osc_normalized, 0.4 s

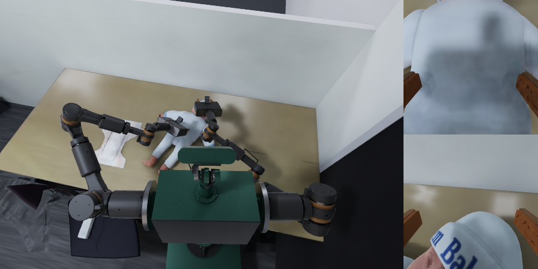R 647 6 148, 90 17 -41, 12 -98 -16, 72. L 479 131 125, 49 -41 -77, -59 -81 5, 72. Camera -148 8 1141, 49 1 -87, 1 -100 0

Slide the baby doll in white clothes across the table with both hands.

[0.004, -0.011, -0.116, 0.000, 0.000, 0.000, -1.00, -0.007, -0.014, -0.117, -0.002, -0.001, -0.005, -1.00]
